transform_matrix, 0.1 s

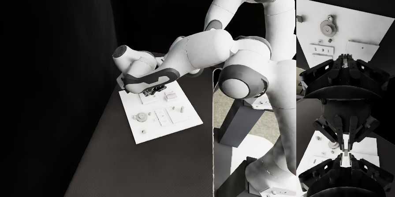R 589 -34 116, 41 40 -82, 69 -72 0, 20. L 617 -8 118, -25 -24 -94, 70 -72 0, 11. Camera 407 676 890, 18 -63 -75, -96 -27 0
right matrix: 0.592 0.691 0.414 0.589 0.564 -0.722 0.399 -0.034 0.575 -0.003 -0.818 0.116; gripper: 0.020
left matrix: 0.674 0.695 -0.250 0.617 0.653 -0.719 -0.239 -0.008 -0.346 -0.002 -0.938 0.118; gripper: 0.011

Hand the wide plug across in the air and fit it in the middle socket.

right matrix: 0.591 0.692 0.414 0.580 0.565 -0.722 0.400 -0.045 0.575 -0.003 -0.818 0.118; gripper: 0.032
left matrix: 0.674 0.695 -0.252 0.617 0.652 -0.719 -0.239 -0.008 -0.347 -0.003 -0.938 0.118; gripper: 0.000
